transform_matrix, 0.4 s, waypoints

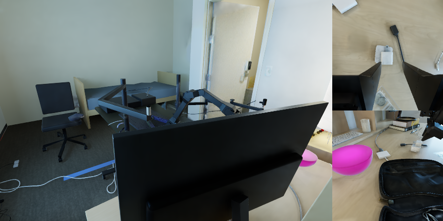R 467 120 77, 41 -15 -90, 11 -97 21, 40. Camera 876 -667 603, -76 55 -33, 59 81 0
matrix: 0.903 0.113 0.414 0.467 0.189 -0.971 -0.147 0.120 0.385 0.211 -0.898 0.077; gripper: 0.040

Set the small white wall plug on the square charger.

matrix: 0.611 0.637 0.470 0.400 0.711 -0.703 0.028 0.103 0.348 0.317 -0.882 0.087; gripper: 0.041
